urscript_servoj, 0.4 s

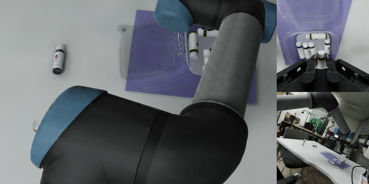R joints -199 -36 57 -122 -102 -109, 834 -201 114, 10 -26 -96, 99 0 11, 20. Camera 150 -34 1007, 48 0 -88, 1 -100 0
servoj([-3.4749, -0.6221, 0.9881, -2.1221, -1.7805, -1.9074])
rq_move(195)

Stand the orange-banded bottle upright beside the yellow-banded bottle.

servoj([-3.5021, -0.7260, 1.0914, -2.0331, -1.5981, -1.9274])
rq_move(254)
